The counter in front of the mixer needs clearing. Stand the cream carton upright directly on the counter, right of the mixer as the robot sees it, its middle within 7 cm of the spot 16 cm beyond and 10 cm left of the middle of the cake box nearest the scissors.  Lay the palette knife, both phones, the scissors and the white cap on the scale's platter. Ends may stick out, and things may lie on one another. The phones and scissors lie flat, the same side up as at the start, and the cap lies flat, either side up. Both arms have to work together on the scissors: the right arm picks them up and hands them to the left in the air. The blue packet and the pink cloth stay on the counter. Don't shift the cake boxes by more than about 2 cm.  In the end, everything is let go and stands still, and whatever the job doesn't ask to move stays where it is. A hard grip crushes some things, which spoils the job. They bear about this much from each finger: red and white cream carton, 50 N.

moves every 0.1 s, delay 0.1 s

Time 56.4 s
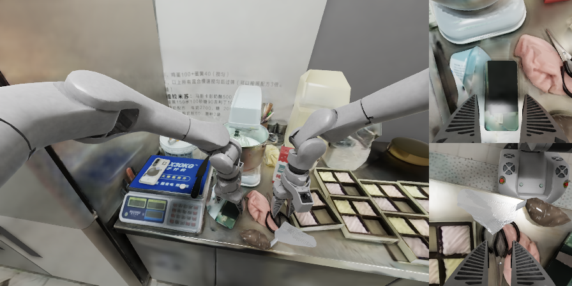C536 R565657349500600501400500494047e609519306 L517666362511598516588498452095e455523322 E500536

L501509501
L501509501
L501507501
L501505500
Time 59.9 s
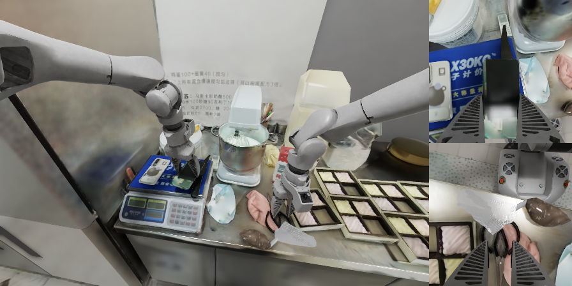C536 R565657349500600501400500494047e609519305 L468627379508599515595497468073e423501312 E500536

L438501523499494500490e483514498
L439504520498493500490
L450505518499495500490
L461506516499496500490
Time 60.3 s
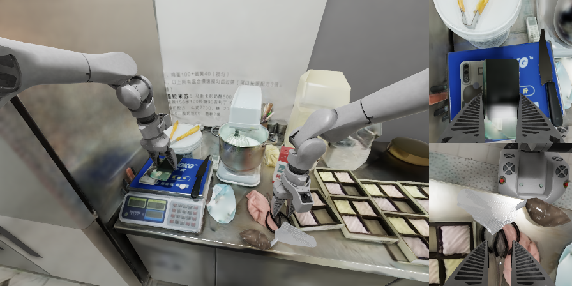C536 R565657349500600501400500494047e609519305 L445627388507599515597497475073e419505312 E500536

L471511510
L477515509
L484518507
L487519506
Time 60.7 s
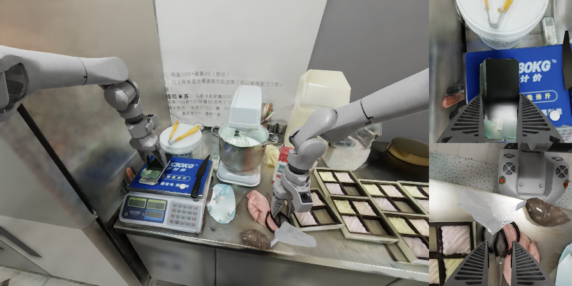C536 R565657349500600501400500494047e609519305 L435632392507599514597496477073e420508313 E500536

L492516503
L495513502
L498508501e506499503
L499506501e507497502
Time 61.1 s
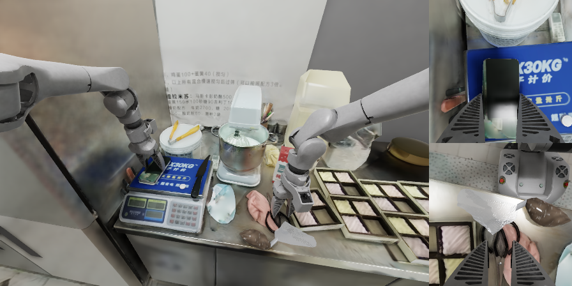C536 R565657349500600501400500494047e609519305 L432639391507599513597496477073e422511315 E500536

L503498505501500500524
L503498503501500500524
L500499502501500500518
hold
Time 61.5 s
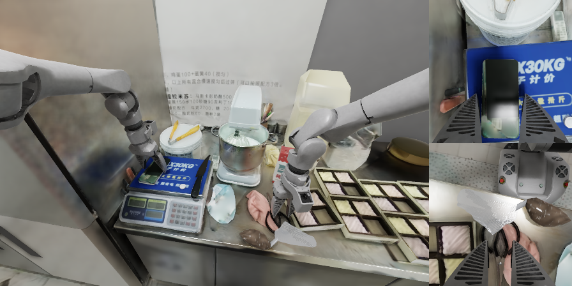C536 R565657349500600501400500494047e609519306 L433638392507599514597497477094e423510315 E500536

hold
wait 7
R499508501 L501493499
R499516502 L501485497
R498521503 L505477490500504500500
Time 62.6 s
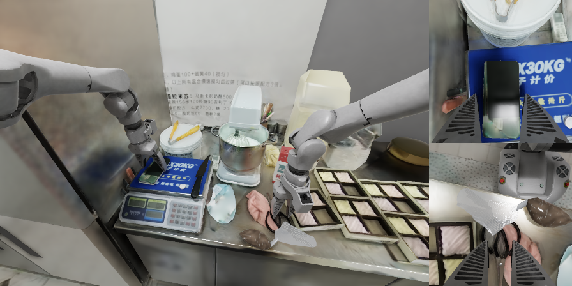C536 R565661349500600500400500494047e608521306 L433634392506599515597497476095e420507313 E500536

R498522503500499501500 L509472485500509500500
R498516502 L510479483501514500500
R499509501 L512489482501517499500
R498506501 L511496485501514499500
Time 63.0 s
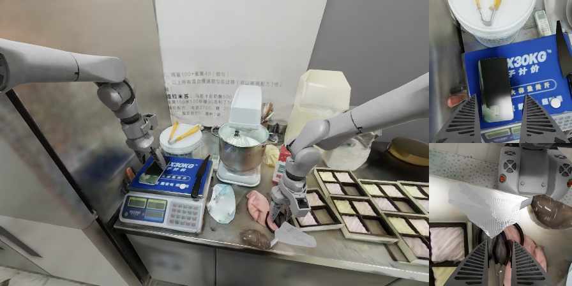C536 R565666349500600500400500493047e607524308 L436628386508599514592498460095e416502309 E500536

R498505502 L508497488500510500500e496489494
R498505502 L505499492500507500500e501490497
R498505502 L506496498501505500500
R498506502 L505497500
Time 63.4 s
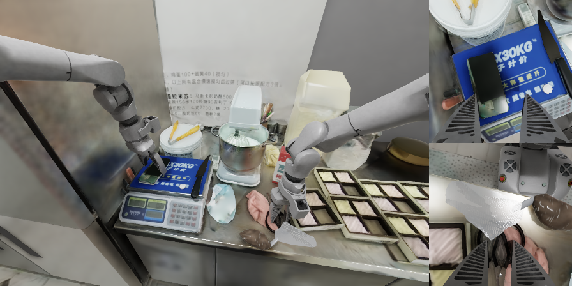C536 R565668349500600500400500493047e607526308 L438628383510599514587498450095e414499307 E500536

R498505502 L502499499
R498504502
R498504502
R498503502501500500460
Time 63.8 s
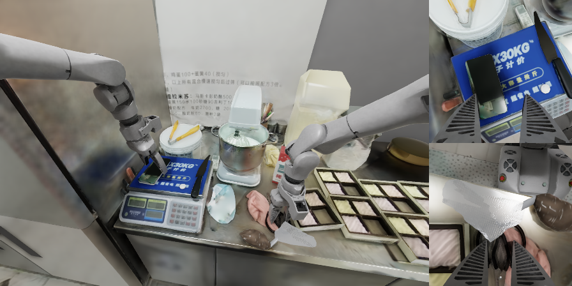C536 R565669349500600500400500493040e606527308 L439627383510598514586498450095e414498307 E500536

R498501502501500500460
R499500501501500500468
R499500501500500500468
R499500501500500500468
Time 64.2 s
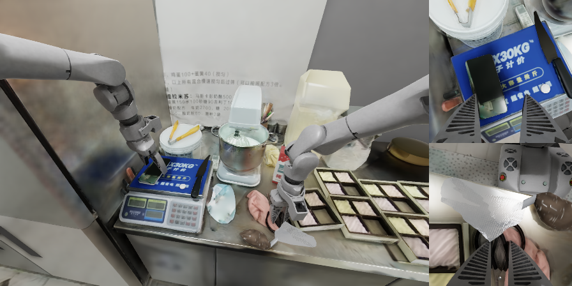C536 R565670350500600501400500493033e606527308 L439627383510599514586498450095e414498307 E500536

hold
R498501499
R498501499
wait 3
R499494502 L507500497500505499500
R499487504 L515499494501508498500
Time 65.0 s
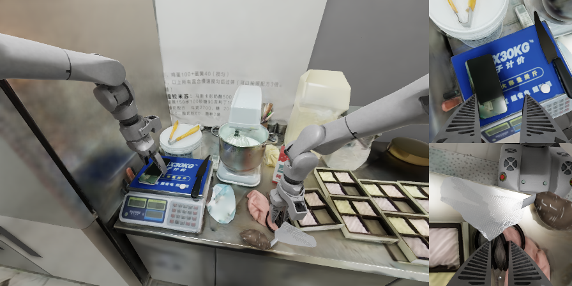C536 R564669350500600501400500493033e605526309 L440627382511598514584498446095e414498306 E500536

R499487515 L526497491501513497494
R499490525 L533496489501518496494
R497486525 L541495487502522495489
R497481518 L546495485502524495493
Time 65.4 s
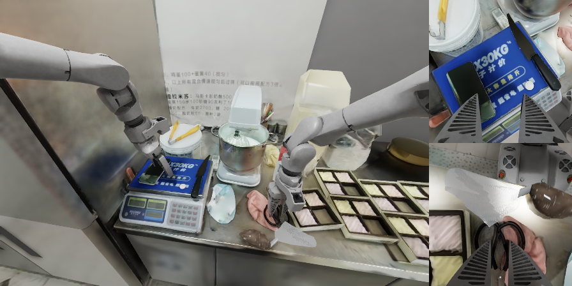C536 R563665357500600501400500493033e604524310 L451626378519598512570495429085e413497305 E500536

R494470510501494501490 L548494483502526495490
R491462504502489501490 L547494483502526495494
R487466498503481502490 L547494484502526494491e501503502
R486474496504476502490 L546495484502526495494e502505504
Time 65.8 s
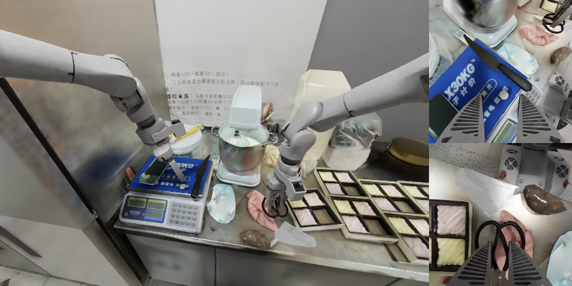C536 R560653358498600502402498478033e603519310 L469623372529596506540494409072e414495305 E500536

R487480492503474502490 L546498481501525495490
R487482491503474502490e509493492 L546498481501526495494
R487482491504474502490e511495491 L547496482502526494491
R488484489503474503490 L548496483502526494494
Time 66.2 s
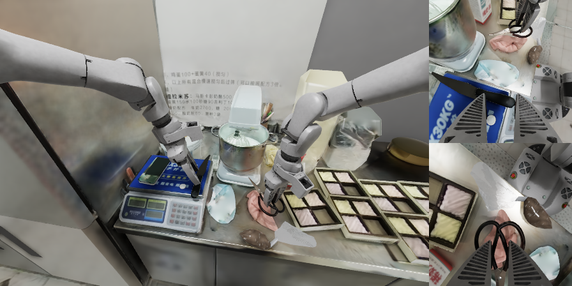C536 R553646354492600506420497440033e606514307 L489622365537593495500495400057e418497308 E500536

R488483490503473503490 L552497481502526495490
R488483491504474502490 L555498480501525495494
R487483492504475502490 L556502481501519497494e524516516
R487483493503475502490 L554507483501513498500e525517515
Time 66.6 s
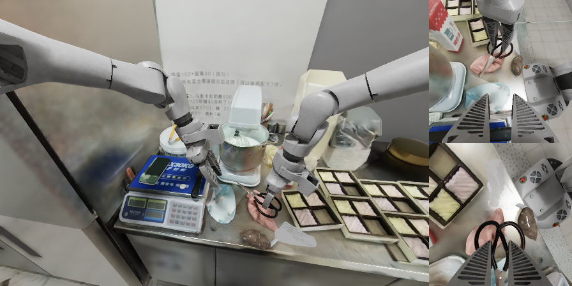C536 R548640349486599505448497415033e609511304 L511620359540591487471499404047e427500313 E500536

R489485496503480502490 L540513484499506499500
R491488497503485502490 L532511490
R495492498502490501490 L522506494
R497495500502494501490 L515505496
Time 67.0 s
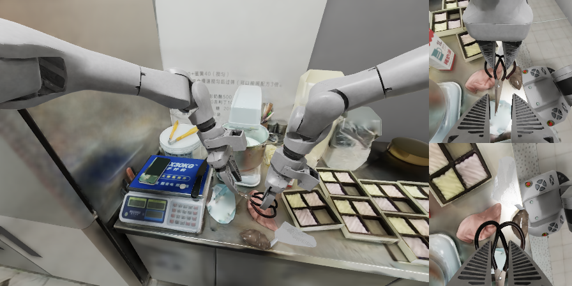C536 R545637347483598505465499406033e610508302 L522623355540590485467499406046e433503316 E500536

R500497502502496500490 L508503498
R501498502 L506502499
R501498503 L503501500
R502499502 L502500500
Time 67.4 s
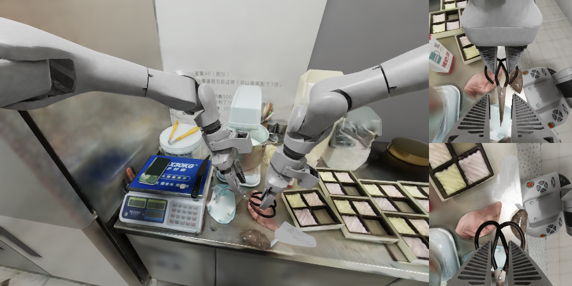C536 R544636347482598505468499405033e611508302 L524624354540591485467498406046e435504317 E500536

R502499502
R502499503
R502499503
R502500502
R502500502
hold
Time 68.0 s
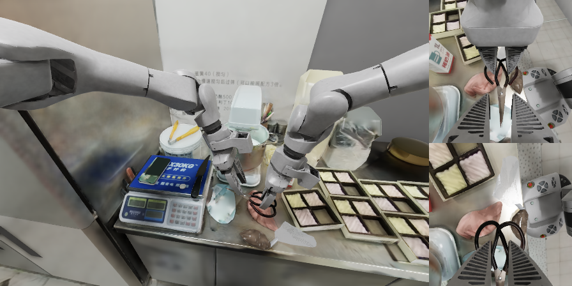C536 R545636348483598506468500405033e611508302 L524624354540590485467498406046e435504317 E500536

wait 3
L504509499500499500500
L508517497500498501500
L509520495499498501500
L508518495499498500500
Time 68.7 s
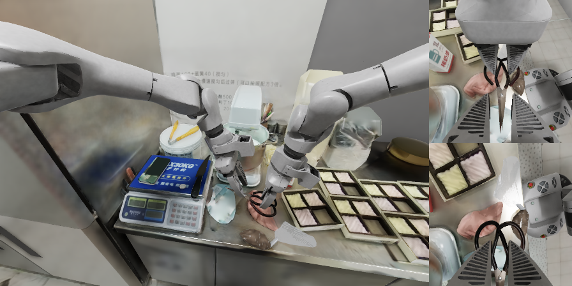C536 R545636348483598506468500405033e611508302 L526629354539591485469498405046e437506318 E500536

L506514496
L505511496
L504508497
L502505499
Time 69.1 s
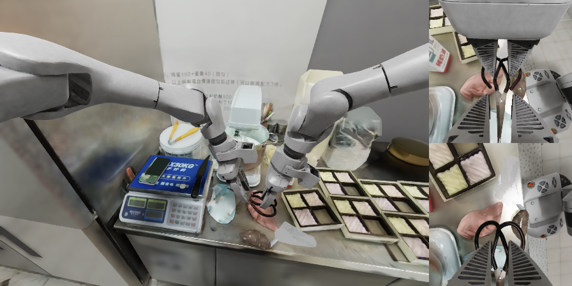C536 R545636348483598506468500405033e611508302 L529633353540590486470498404046e438509319 E500536

L500503500500500500460
L500501500500500500460
L500501500500500500473
L500501500500500500479
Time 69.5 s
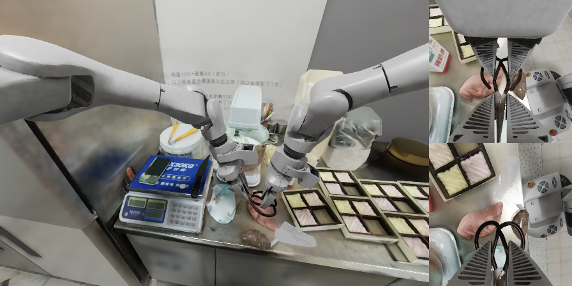C536 R545636348483598506468500405033e611508302 L529634353540590486471498404022e439509319 E500536

L500500500500500500479
L500500500500500500479
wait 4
R499500500500500500514
R499500500500500500514
R499500500500500500514
R499500500500500500505
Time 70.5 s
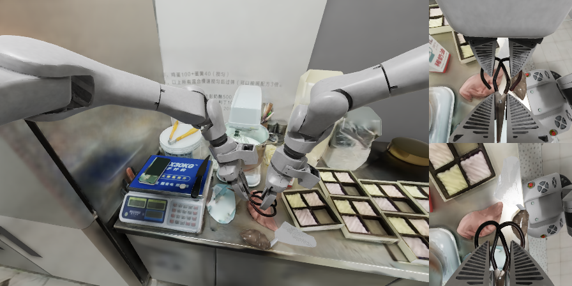C536 R545636348483598506468500405044e611507302 L529634353540590486471498404022e439509319 E500536

hold
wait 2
R502492499
R503483499
R512477499498501499500
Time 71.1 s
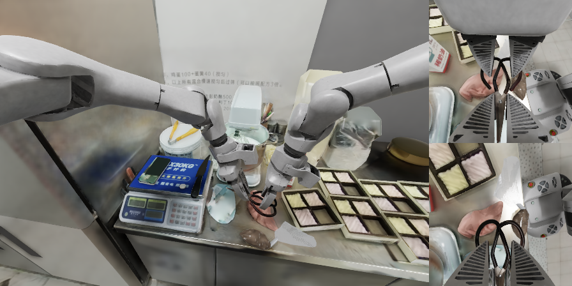C536 R545632347482598505468500405045e611505301 L529634353540590486471498404022e438509319 E500536

R520476500496503498500
R537485506493507495500 L491498502
R549494509490509493500 L483495505
R546499509491509493500 L469490510
